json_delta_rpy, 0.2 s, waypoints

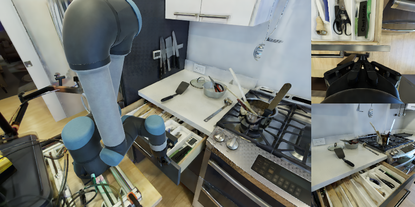R 258 -181 -43, 11 0 -99, 0 -100 0, 1. Camera -62 -504 641, 55 60 -58, 72 -69 -3

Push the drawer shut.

{"arm": {"position": {"x": 3.2, "y": -0.3, "z": -10.4}, "rotation": {"roll": 0.1, "pitch": -0.1, "yaw": -0.2}}}
